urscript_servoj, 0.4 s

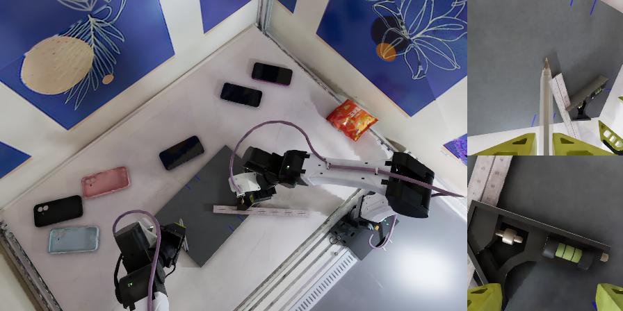R joints 29 94 59 -34 -12 -33, 296 -101 70, 20 35 -91, 90 -43 3, 50. L joints -15 89 70 -48 27 -45, 323 137 156, 20 -53 -83, 37 -74 56, 7. Camera 195 58 999, 22 -20 -96, -66 -75 0
servoj([0.5142, 1.6345, 1.0243, -0.5936, -0.2022, -0.5746]) # right
rq_move(118) # right
servoj([-0.2622, 1.5594, 1.2271, -0.8428, 0.4758, -0.7864]) # left
rq_move(235) # left

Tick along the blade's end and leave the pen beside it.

servoj([0.6272, 1.5832, 0.9412, -0.3606, 0.0802, -0.1009]) # right
rq_move(117) # right
rq_move(255) # left
